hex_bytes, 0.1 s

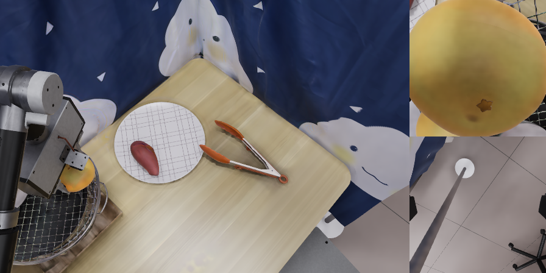R 429 611 522, 5 100 -3, 19 2 98, 82. L -261 634 245, 0 100 0, -24 0 -97, 66. Camera 868, 0 89 46, 100 0 0

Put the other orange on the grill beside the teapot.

8008008008008008000037F680C80A806803805433
